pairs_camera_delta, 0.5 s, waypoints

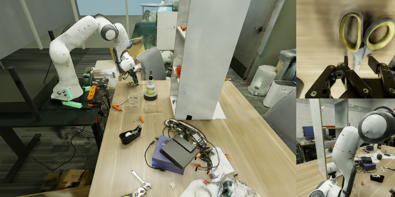R -109 -156 1649, 34 74 58, -8 -59 80, 46. Camera 872, 0 -80 -59

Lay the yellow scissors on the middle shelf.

position x=+0 y=+0 z=+0 rotation rx=+0.1 ry=+0.1 rz=+0.1 grip=-39
